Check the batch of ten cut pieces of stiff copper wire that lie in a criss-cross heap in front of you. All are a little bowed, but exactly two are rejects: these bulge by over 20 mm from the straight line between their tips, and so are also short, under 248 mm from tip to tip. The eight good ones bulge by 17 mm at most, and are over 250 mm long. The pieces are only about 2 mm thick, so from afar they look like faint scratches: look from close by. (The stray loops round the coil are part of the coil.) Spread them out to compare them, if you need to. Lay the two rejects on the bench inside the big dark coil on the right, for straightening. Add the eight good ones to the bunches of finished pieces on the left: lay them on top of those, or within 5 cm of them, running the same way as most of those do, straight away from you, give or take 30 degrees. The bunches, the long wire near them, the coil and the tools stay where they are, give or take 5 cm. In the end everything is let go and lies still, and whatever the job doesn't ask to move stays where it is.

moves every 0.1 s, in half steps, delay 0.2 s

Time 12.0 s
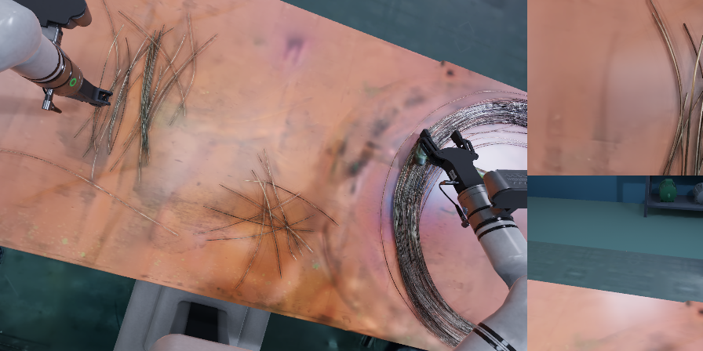C581 R614646276502560580600499499062e576603170 L442668290500600500598501482001e422568244

L504516501502500499514
L504504499502500499513
L501502498500500500510
L496500501
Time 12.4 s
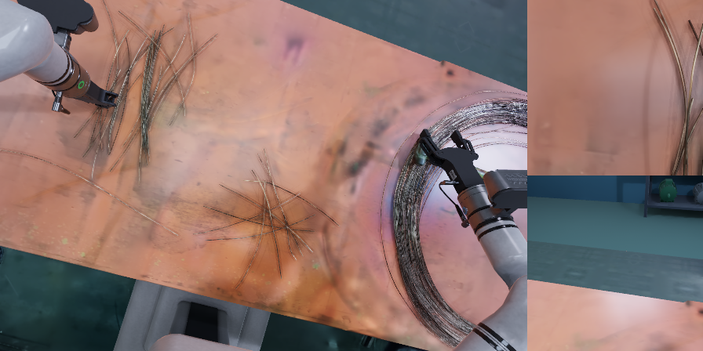C581 R614646276502560580600499499062e576603170 L443673290501600501598499482007e425571244

L498500501
hold
hold
hold
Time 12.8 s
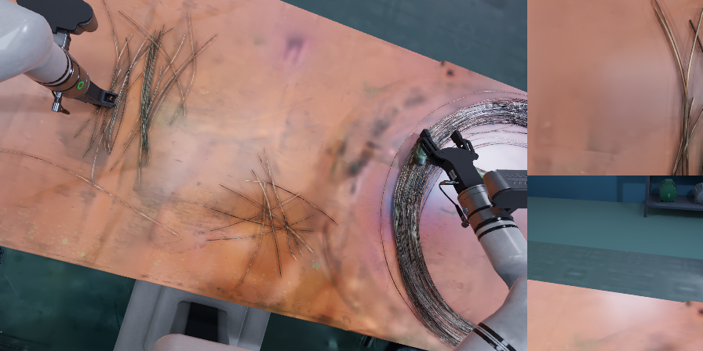C581 R614646276502560580600499499062e576603170 L443673290501600501599500483013e425570244

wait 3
L500478500
L500456500
L518432484500496500500
L538416466499492498500
L564448443501492498500
L578484428501488498500
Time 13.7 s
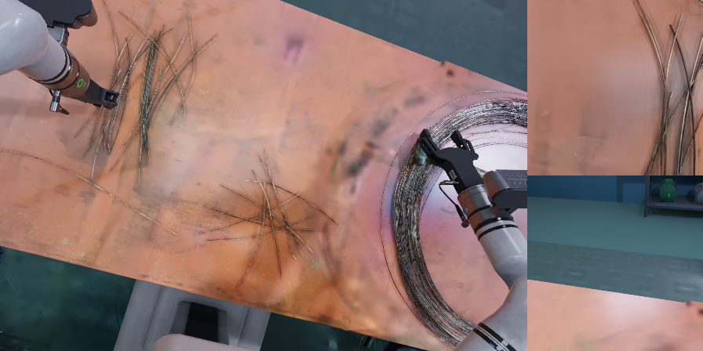C581 R614646276502560580600499499062e576603170 L448662287501600500599499485013e421566244

L591502416499490496500
L593502420499490496500
L598504418499490496500e535540500
L603502419499490496500e548544500
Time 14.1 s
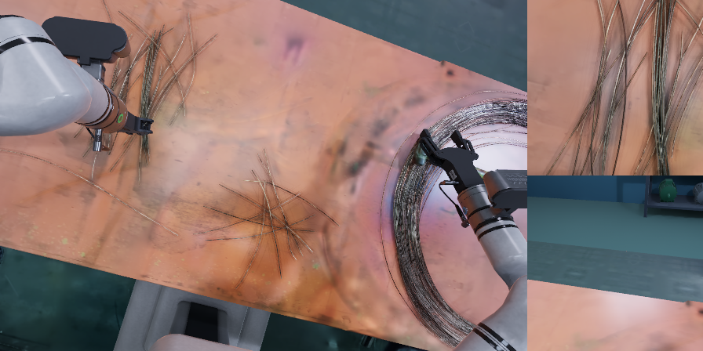C581 R614646276502560580600499499062e576603170 L465658272504600501600497495013e420566243

L604502414498492494500
L604502416500492494500
L604502416501490496500
L605500414499490496500
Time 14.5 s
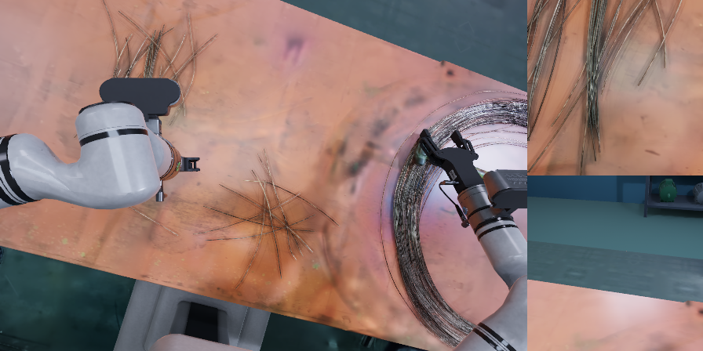C581 R614646276502560580600499499062e576603170 L485658256506600501600494506013e430573244

L605500414498492494500
L605502414498492494500e596536473
L605502412499492496500e601530467
L606504409499490496500
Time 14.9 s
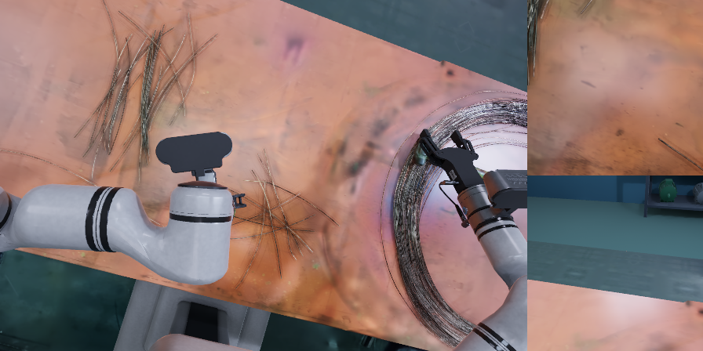C581 R614646276502560580600499499062e576603170 L506659239509600502598491516013e447579242

L591516422501494496500
L576528435499498496500
L555528454e551490482
L537522470e536480495
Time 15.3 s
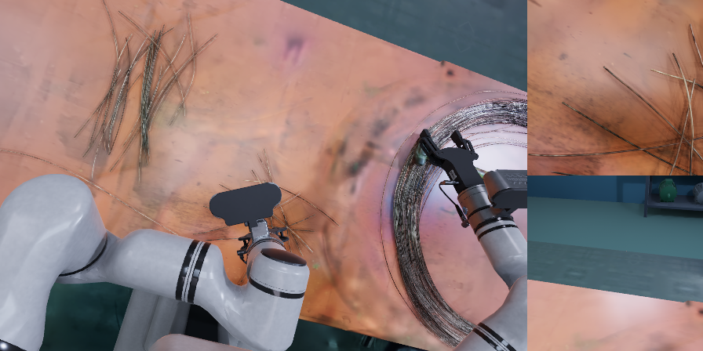C581 R614646276502560580600499499062e576603170 L526661224511599503597488523013e465583235

L518510490
L505502496
hold
hold
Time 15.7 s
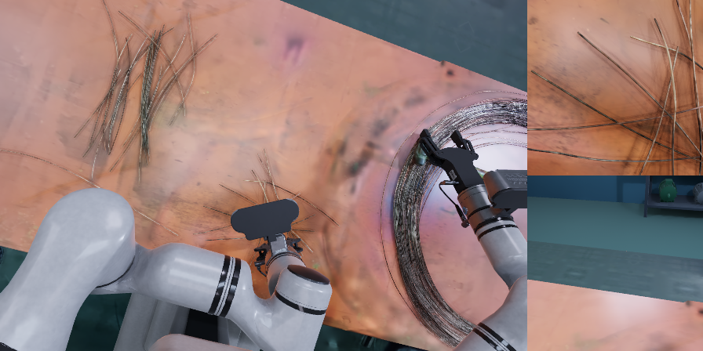C581 R614646276502560580600499499062e576603170 L532665219512599502597488523013e472582233

hold
L504516501
L509534502502500499500
L508534500
L505528496e511486503
L504524499e513478509
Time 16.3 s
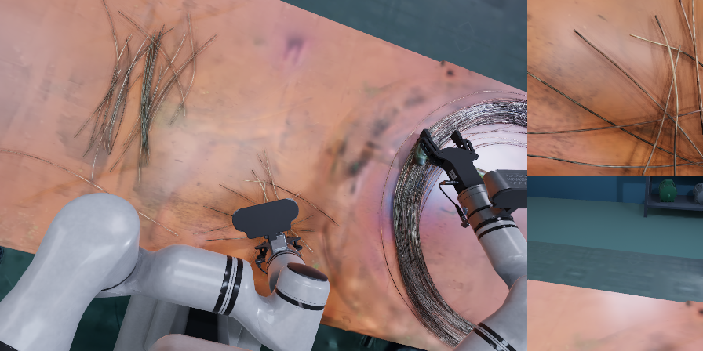C581 R614646276502560580600499499062e576603170 L533669219512599503597487523013e473583232

L506516506
L504512505
L502510499
L501508498e512482505
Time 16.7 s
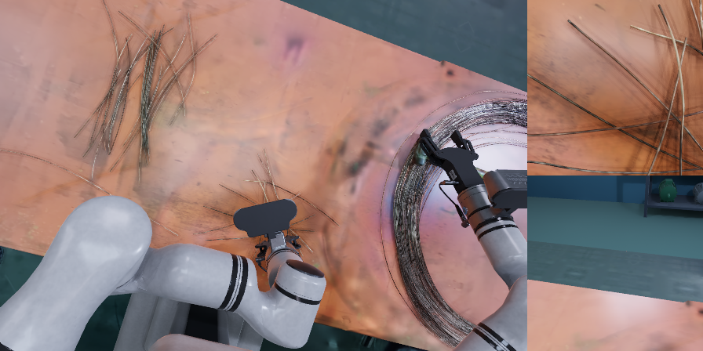C581 R614646276502560580600499499062e576603170 L534674219512599503597487523013e474581232

L500508500e513478509
L504502507500500500496
L502502506
L502502501500500500489
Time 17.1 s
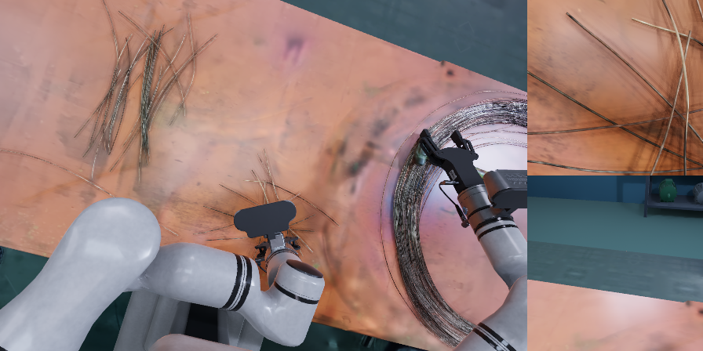C581 R614646276502560580600499499062e576603170 L534676218512599503597488522013e476579233

L502500499500500500491
hold
hold
hold
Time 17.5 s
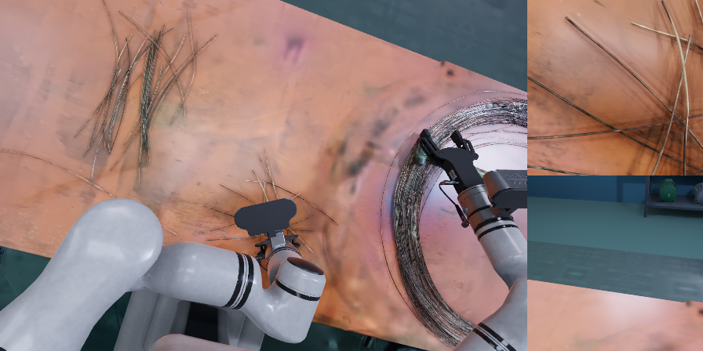C581 R614646276502560580600499499062e576603170 L534676219512599503597488523002e476578233

hold
L502488499
L500476500
L499456502e505458524
L498440507e507446529
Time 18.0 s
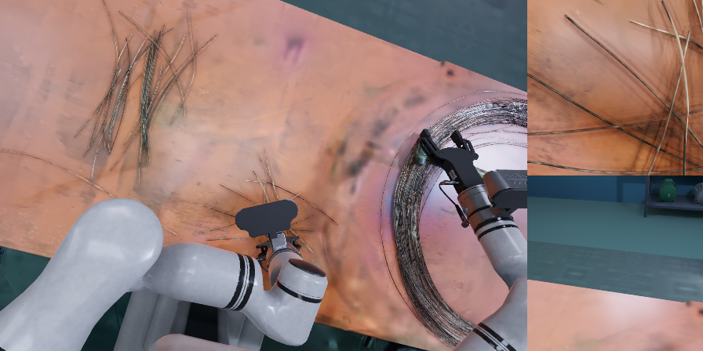C581 R614646276502560580600499499062e576603170 L534674218512599503597488522002e477577233

L501460510
L499488511
L497500503
L499500502
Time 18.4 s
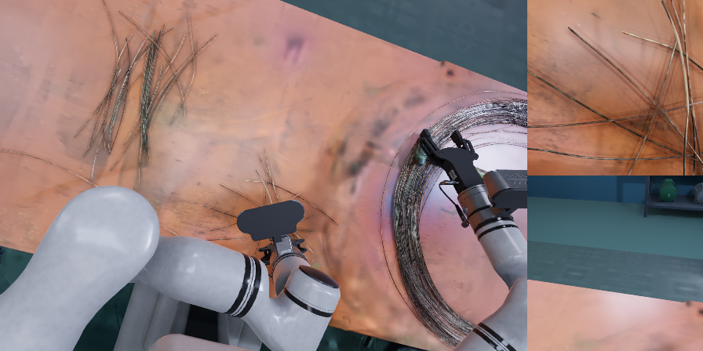C581 R614646276502560580600499499062e576603170 L534666218512599503597488523002e477571237

hold
L473498523500504500500
L450498540500506500500
L420498568500508500500
L402496584500512500500
L389496596502510501500
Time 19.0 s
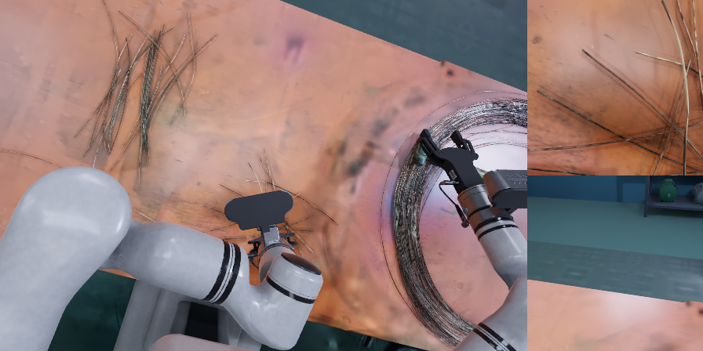C581 R614646276502560580600499499062e576603170 L527666223512599502598488517002e470570241

L389496594502512499500
L389496594500512500500
L385496596500510500500
L386496591500510500500e391484491
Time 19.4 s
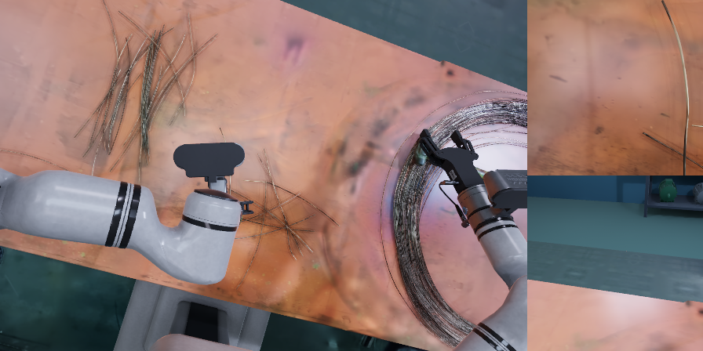C581 R614646276502560580600499499062e576603170 L506665241512599501599488504002e447565249

L386496591501508502500e403488483
L382498588501510502500
L384498587500510500500
L387496589500508500500
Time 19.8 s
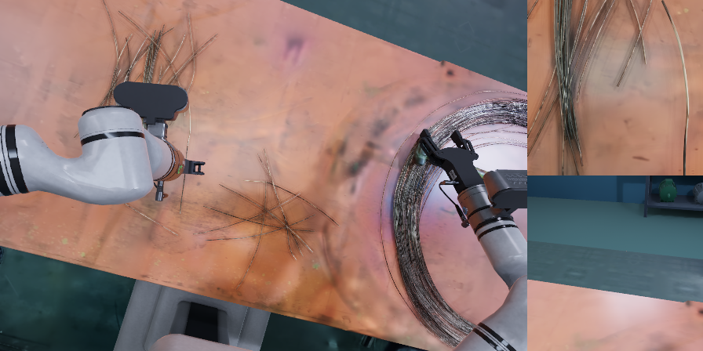C581 R614646276502560580600499499062e576603170 L483664259512599499599488492002e427561248

L388496584498510501500
L393502581498512501500
L395510576500512500500
L432532546
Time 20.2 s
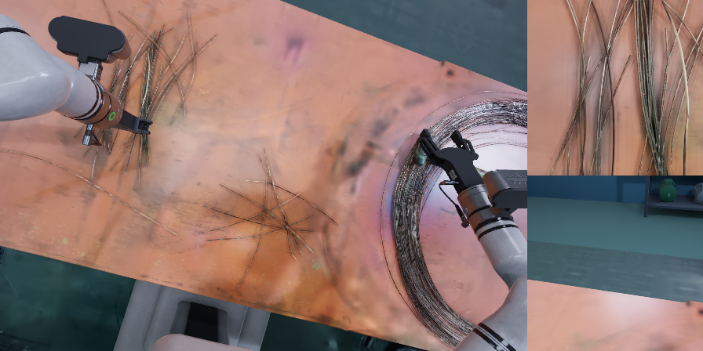C581 R614646276502560580600499499062e576603170 L460663278512599498597488480002e418559245

L466552519
L494546502
L502534499
L506518500499502498514
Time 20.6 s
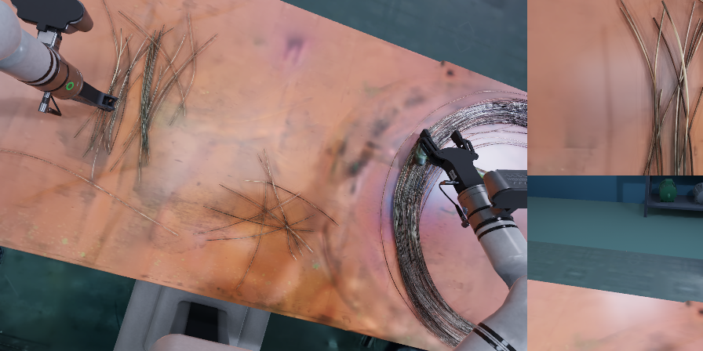C581 R614646276502560580600499499062e576603170 L446670288511599498596488476002e420564245

L504506499500502500513
L504500501500500500509
hold
hold
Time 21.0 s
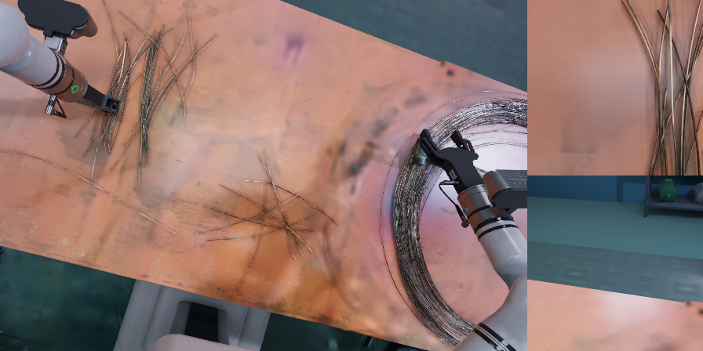C581 R614646276502560580600499499062e576603170 L447673287512599497596488476012e423567245

hold
hold
hold
hold
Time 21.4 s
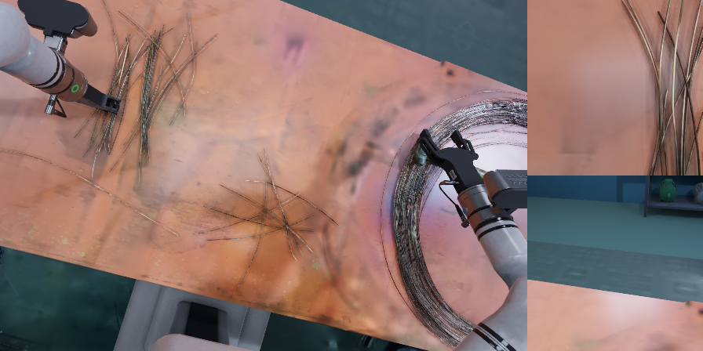C581 R614646276502560580600499499062e575603170 L447673288512599498596488476013e422566245

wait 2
R476504484494502502500 L500478500
R455508468488506502500 L500458500
R421518447478508504493 L495434504
R401522430473510506493e450518465 L495420504
R391524424471510507490e457514463 L494434506
R400526418468510505493 L491454505
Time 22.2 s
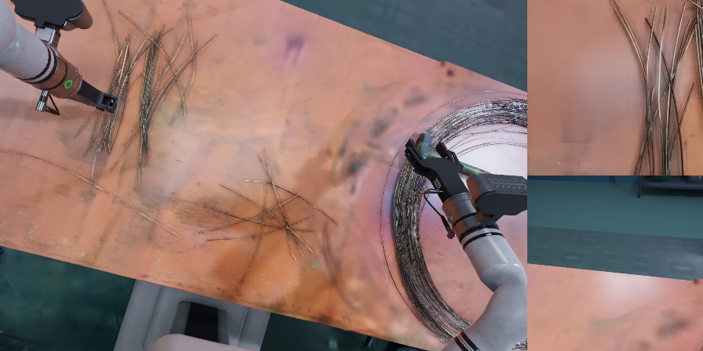C581 R602647268504568573600501493058e568606167 L447663287512599497596488476013e419561245

R400524419468510505491 L496476501
R399520422470510505494e502502480 L501492502
R403518423470512505491e508500491
R407518422471510502494
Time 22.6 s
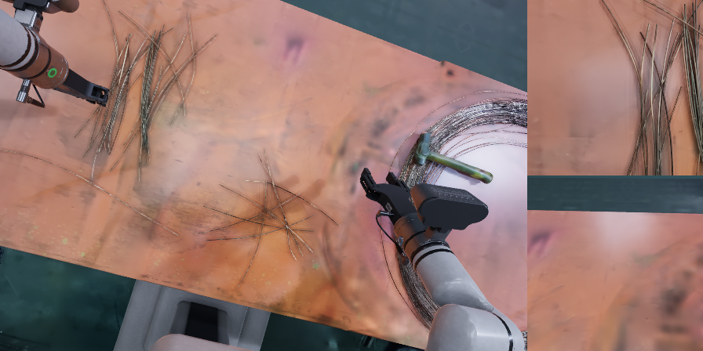C581 R579651252505582556599504485047e562608162 L447655288512599498596488476013e416555245

R405514427471510502491
R399514428472510504494
R397512431472508504491
R397512429472508504494
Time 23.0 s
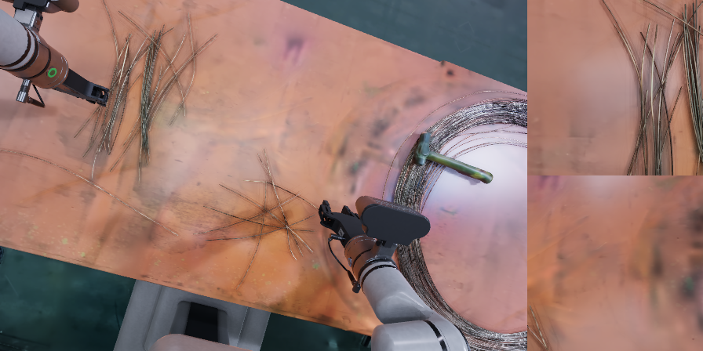C581 R558655236506593536596504474037e562607164 L447655288512599498596488476013e416555245

R397512429472506504491
R397514431472506504494
R411522441480504502494
R425530454486500502500
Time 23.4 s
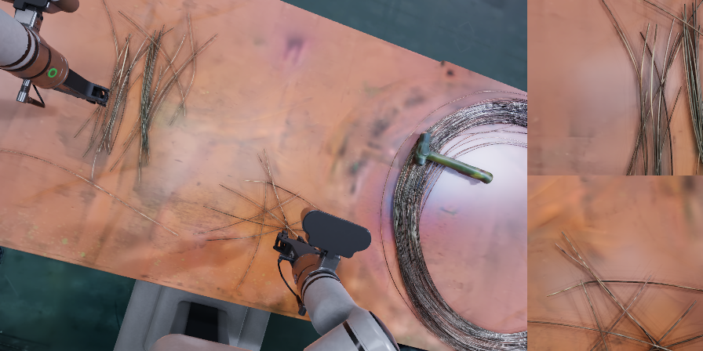C581 R536659220504599515593502464027e563605175 L447655288512599498596488476013e416555245

R449530470494498502500
R468526483
R485514492e505494511
R496502499e507494508
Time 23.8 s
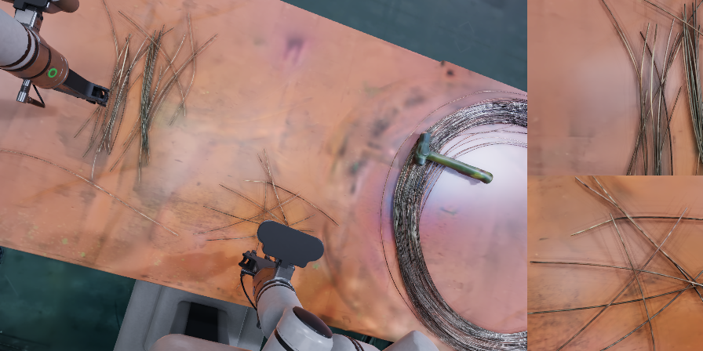C581 R523665211503600507593500462023e562602183 L447655288512599497596488476013e416555245

R503500503
hold
hold
hold
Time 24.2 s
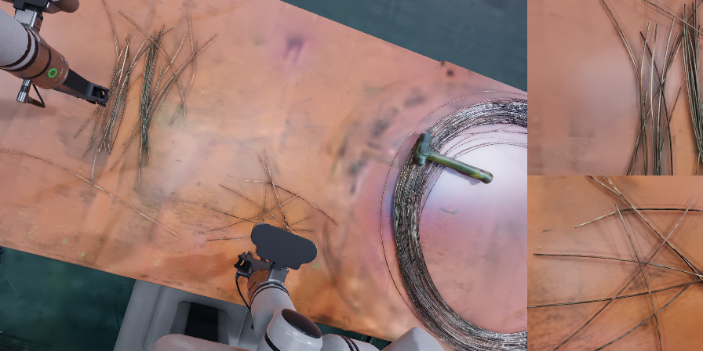C581 R521666210503600507593500463023e563601184 L447655288512599497596488476013e416555245

R501514502
R501530502
R504534501
R504530501e526486517
R502524501e527480527
R506516505
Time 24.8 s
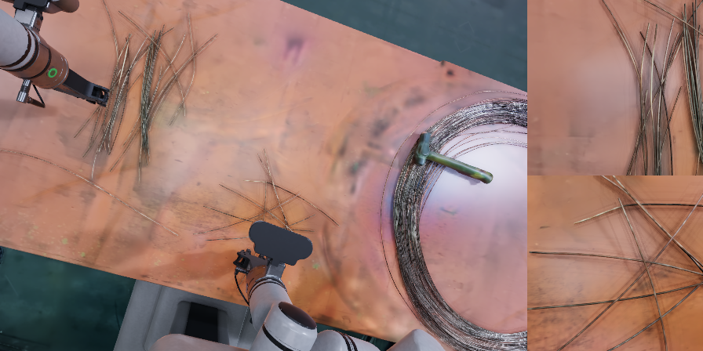C581 R521671211502600507593500463023e564601184 L447655288512599497596488476013e416555245

R503512503
R502512501
R502510499e515484521
R502508499e516480526
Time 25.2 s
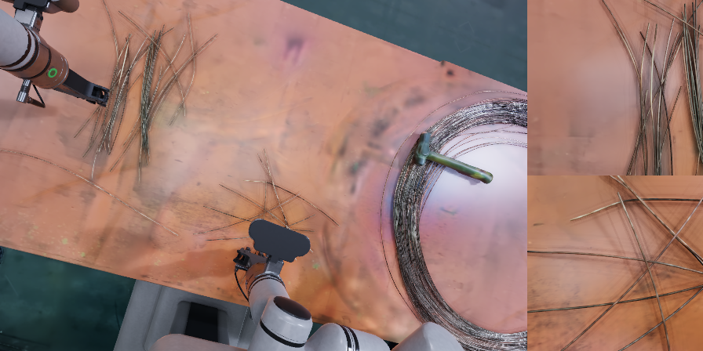C581 R522674211502600507593500463023e567599187 L447655288512599497596488476013e416555245

R504504505500498500486
R503506503500498500486
R502504499500500500484
R502502499500500500492e503492510
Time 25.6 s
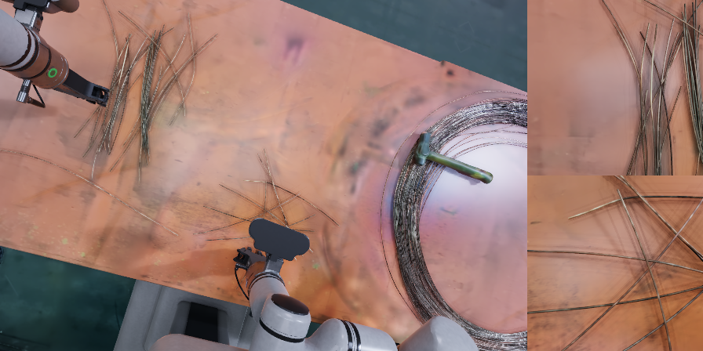C581 R522676211502600507593500463013e569597190 L447655288512599497596488476013e416555245

Re503492510
hold
hold
hold
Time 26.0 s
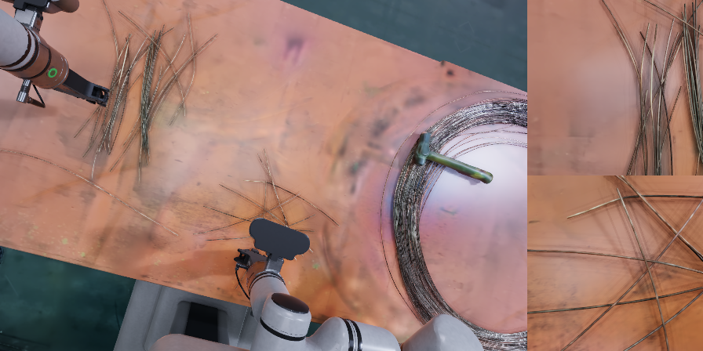C581 R522676211502600507593500464000e570596191 L447655288512599497596488476013e416555245

R500486500
R500470500
R501444502
R502424501e500470540
R502452501e502474533
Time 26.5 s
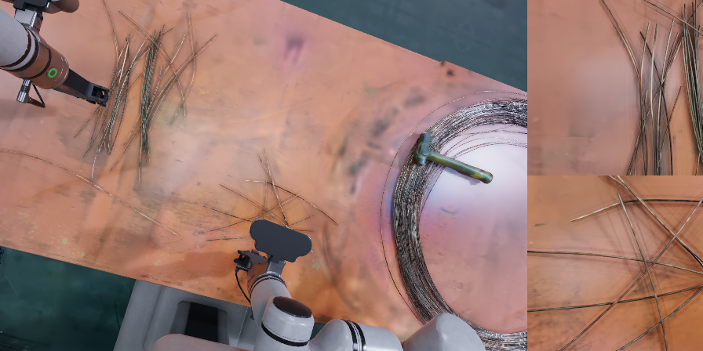C581 R522672211502600506593501463000e570595192 L447655288512599497596488476013e416555245

R505488503
hold
hold
hold
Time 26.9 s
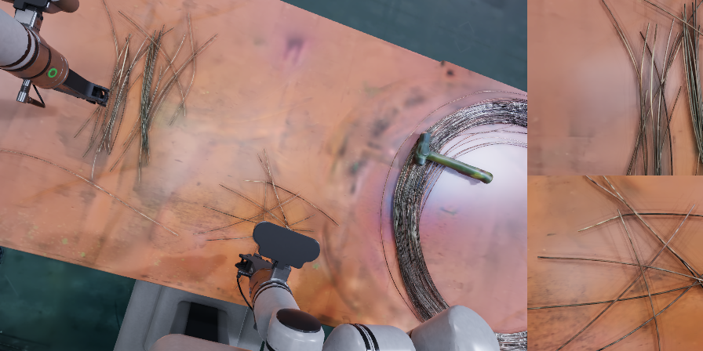C581 R522664211502600507593501464000e571592196 L447655288512599497596488476013e416555245

R532498496500512500500
R565498493500522500500
R609500488501534498500
R633500485501544498500
R645500483501548496500
R645500483501546498500
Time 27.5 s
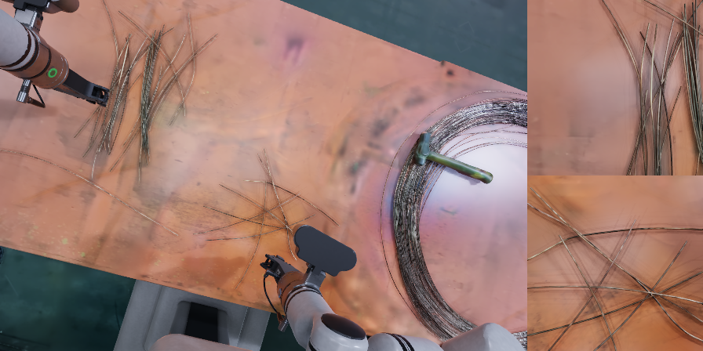C581 R537663209503600507585501448000e583591188 L447655288512599497596488476013e416555245

R644500479501546498500
R648498478499548498500
R644498477499546498500e545468392
R646500477501548498500e528472400
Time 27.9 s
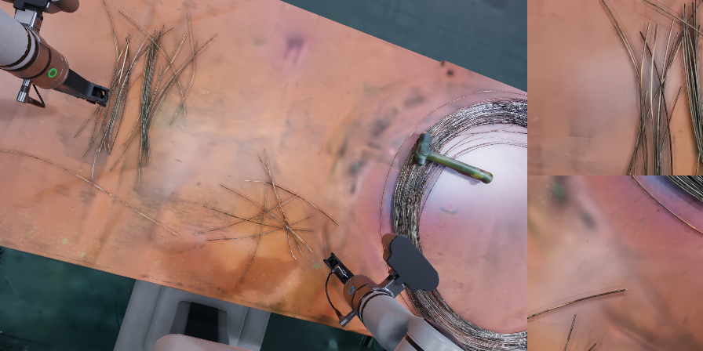C581 R566663207506600507563502422000e601585169 L447655288512599497596488476013e416555245

R637502471500548500500
R641498474499546498500
R640498478501546498500
R638498479501546498500
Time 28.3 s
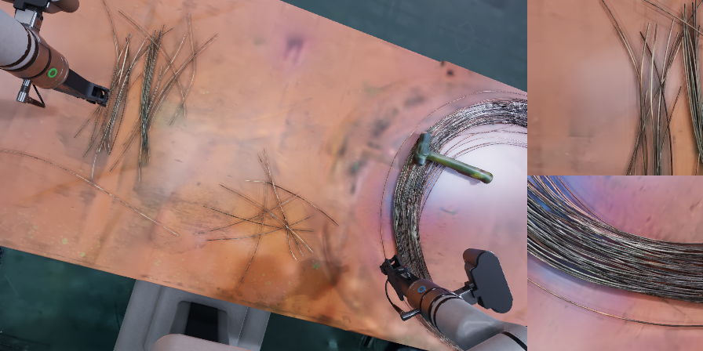C581 R595662204509599505534502406000e608578152 L447655288512599497596488476013e416555245

R635498478502546499500e502490480
R635496482502546499500e501496496
R632498479502546499500
R630496488504544499500
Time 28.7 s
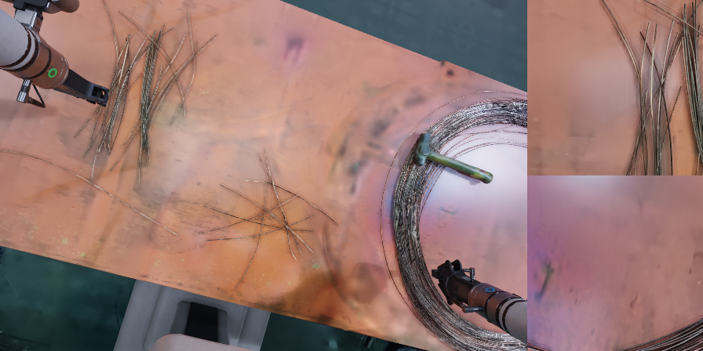C581 R625662199512599503501503400000e610572146 L447655288512599497596488476013e416555245

R623512492504542499500
R608530497504538499500
R557548503504520499500
R516558512
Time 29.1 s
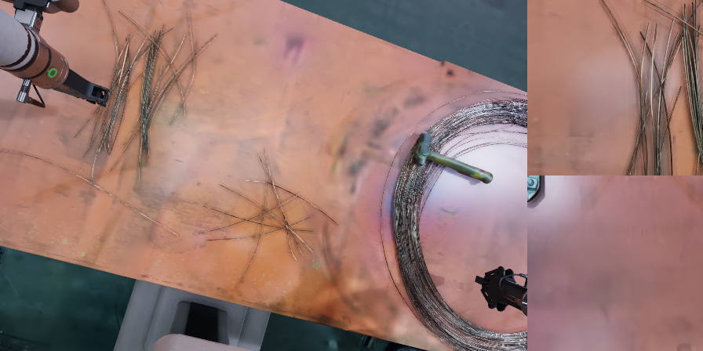C581 R652664194513599499469504405000e611571153 L447655288512599497596488476013e416555245

R498550507
R495534506
R498516507500500500514
R497506503500500500513
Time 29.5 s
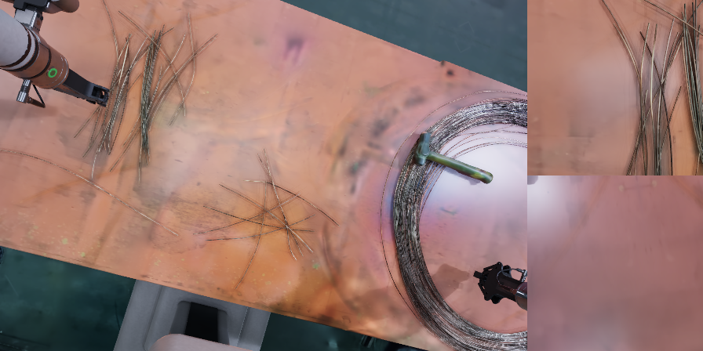C581 R658673195514599500463505407000e610574161 L447655288512599497596488476013e416555245

R499502502500500500510
hold
hold
hold
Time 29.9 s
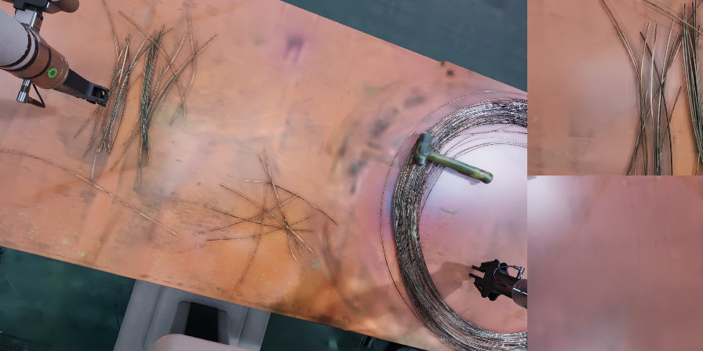C581 R657674196514599500463505407013e609575162 L447655288512599497596488476013e416555245

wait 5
R499476498
R499450498
R472428496498488501500
R439420498498478501500
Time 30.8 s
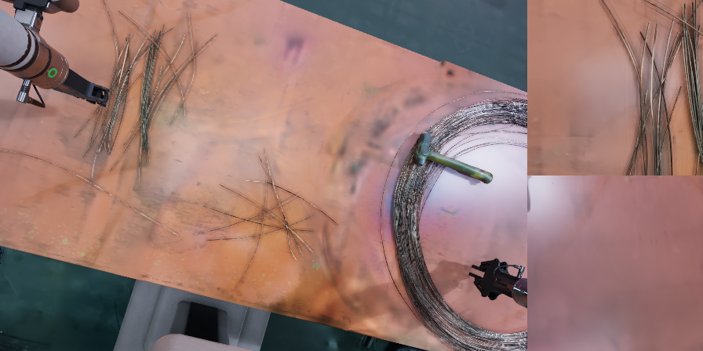C581 R656672197513599501464505407013e610574160 L447655288512599497596488476013e416555245

R401452499496466501500
R381488494496458499500
R366504499496454501500
R366504501494456502500
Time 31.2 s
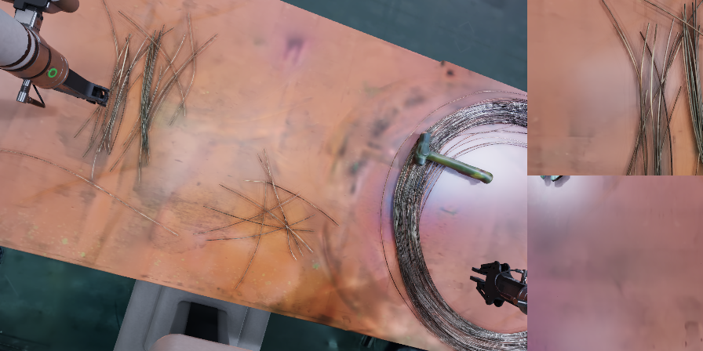C581 R641659200513599503484505401013e611571149 L447655288512599497596488476013e416555245

R368502505496456501500e480536496
R368502507497454503500e479542506
R364504508497456503505
R366502513498456501505
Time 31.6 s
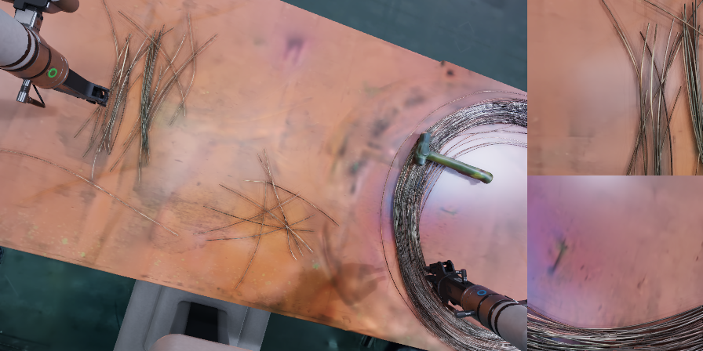C581 R612659201511599505518503402013e608575146 L447655288512599497596488476013e416555245

R365500518498454501505
R365500516499452502500
R363498518499452502500
R363498518498454501500e441554587
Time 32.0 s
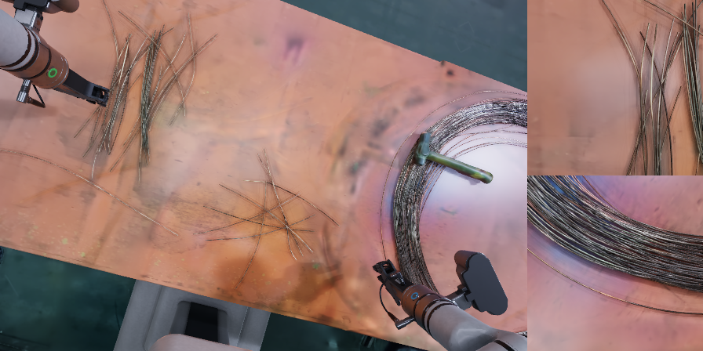C581 R584660203509599506549501413018e603583155 L447655288512599497596488476013e416555245

R362498521499452502500e427550591
R357498518499452504500
R361498517499452502500
R359500518499452502500
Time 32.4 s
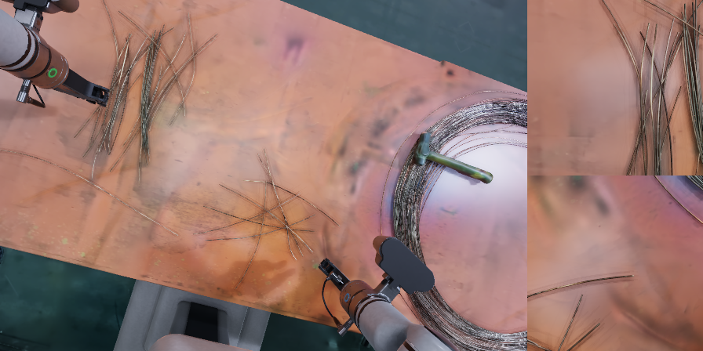C581 R556660206506600506576500435019e592592172 L447655288512599497596488476013e416555245

R376512517501462502500
R391524514501472502500e429492563
R425526508500486500500e456486547
R454522508
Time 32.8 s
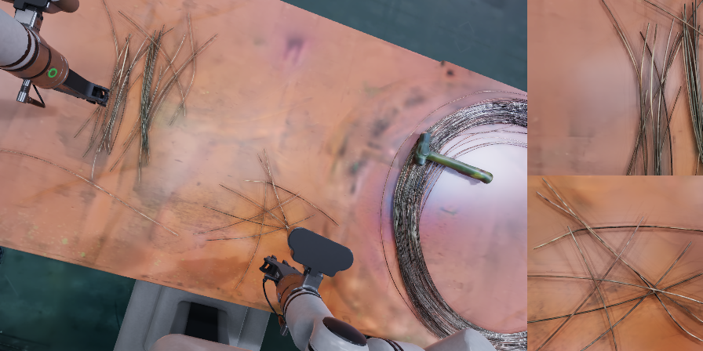C581 R530663209503600506591500459019e575596188 L447655288512599497596488476013e416555245

R480514504
R492504500
hold
hold
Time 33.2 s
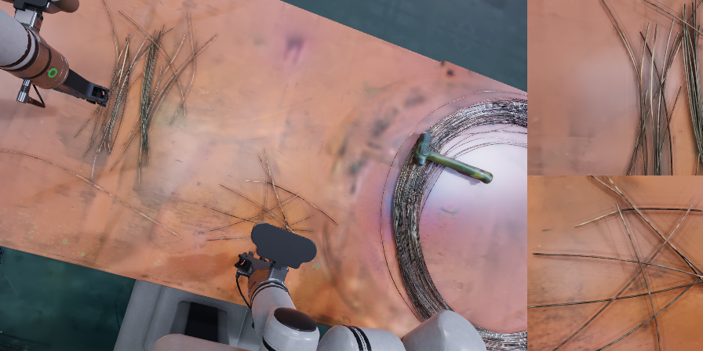C581 R522667210503600507593500463019e569595193 L447655288512599497596488476013e416555245

hold
R501516502
R501528504
R501522502
R501518502e512488513
R502520499e513484517
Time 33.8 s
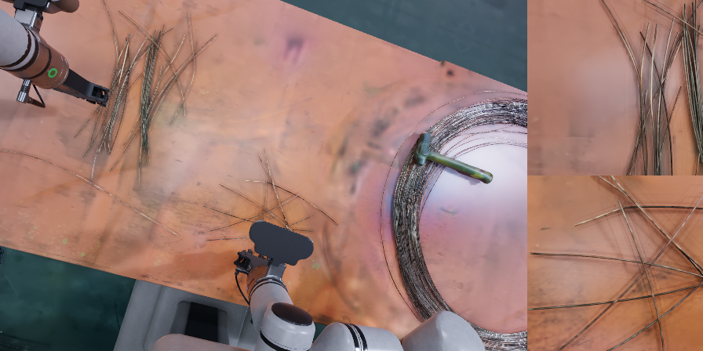C581 R522670211503600507593500464019e569595193 L447655288512599497596488476013e416555245

R506516505
R505514503
R502514501
R502510501e508488512
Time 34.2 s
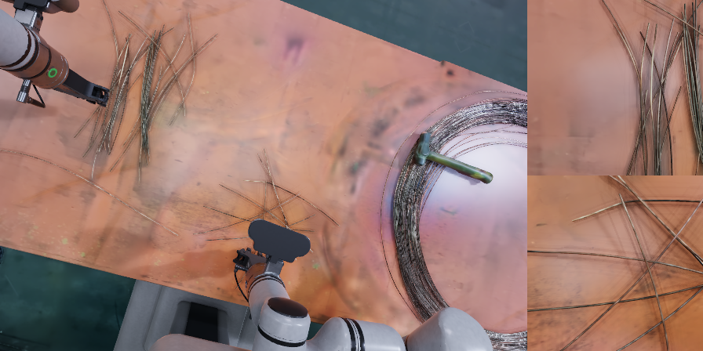C581 R521673211502600507593500464019e570593195 L447655288512599497596488476013e416555245

R502508499e508484514
R505508503
R504508501
R502508501
